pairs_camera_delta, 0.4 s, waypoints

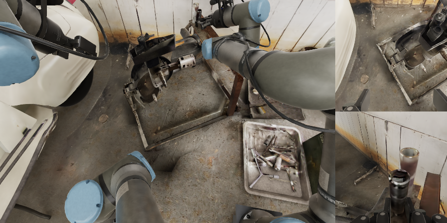R 156 -438 831, -54 -30 79, 75 -60 28, 24. L -256 -164 507, 15 4 99, 99 8 -15, 88. Camera 944, -7 -49 -87

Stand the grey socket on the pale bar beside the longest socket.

R: position x=+0 y=+0 z=+0 grip=+17
